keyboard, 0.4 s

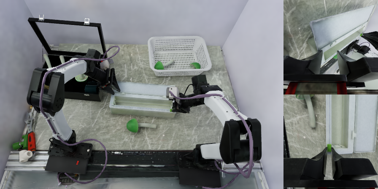R 178 839 400, -70 70 9, 7 -6 100, 12. L -116 837 503, 67 74 2, 74 -67 -4, 44. Camera 939, 2 87 50, 100 -2 0

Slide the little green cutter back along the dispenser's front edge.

R> a52 r3 w8 i1 e1 j2 x12
